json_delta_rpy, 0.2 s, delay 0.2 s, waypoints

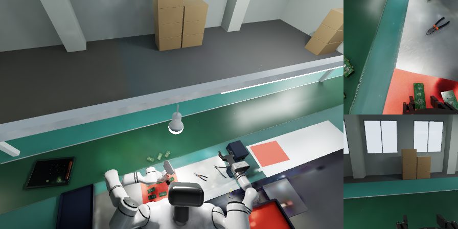R 419 -334 226, 93 24 -28, 25 -97 0, 64. L 266 56 56, 19 -33 -93, -86 -50 0, 40. Camera -78 63 1262, 62 -1 -78, 3 -100 3

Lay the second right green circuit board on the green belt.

{"left": {"position": {"x": 2.2, "y": -8.6, "z": -19.1}, "rotation": {"roll": 0.1, "pitch": 0.0, "yaw": 0.1}}}
